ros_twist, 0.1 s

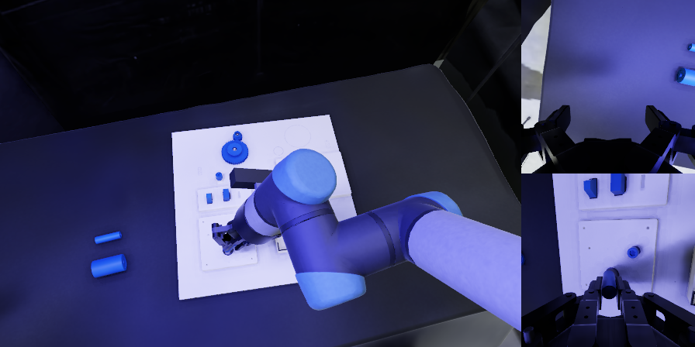R 342 0 63, 5 37 -93, -11 -92 -38, 15. L 322 425 167, 0 0 -100, 20 -98 0, 85. Camera 146 8 748, 43 -12 -90, -26 -97 1

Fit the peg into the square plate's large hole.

right_twist: {linear: {x: 0.000, y: 0.000, z: 0.000}, angular: {x: 0.00, y: 0.00, z: 0.00}}
right_gripper: {position: 0.000}
left_twist: {linear: {x: -0.082, y: 0.262, z: -0.004}, angular: {x: 0.00, y: 0.01, z: 0.21}}
left_gripper: {position: 0.085}
